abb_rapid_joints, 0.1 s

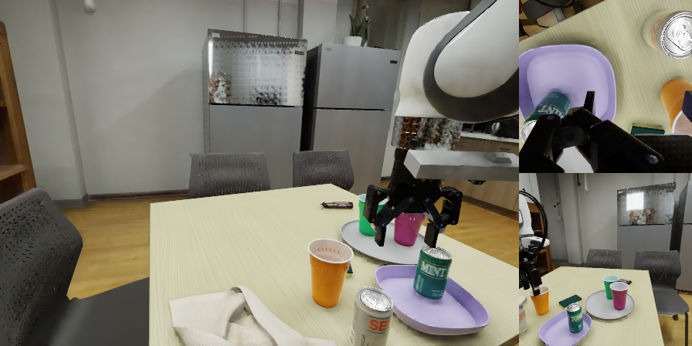R joints -5 -11 14 -164 2 154 30, 353 53 176, 0 -1 -100, 41 91 -1, 82. Camera 94 444 403, 88 -39 -26, -40 -92 3
MoveAbsJ [-4.5,-10.7,14.3,-164.0,2.2,153.6,30.2], vmax, fine, tool0;
g_MoveTo 82.5;

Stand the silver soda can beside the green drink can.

MoveAbsJ [-0.5,-12.2,17.8,-164.3,6.8,152.3,37.1], vmax, fine, tool0;
g_MoveTo 82.1;
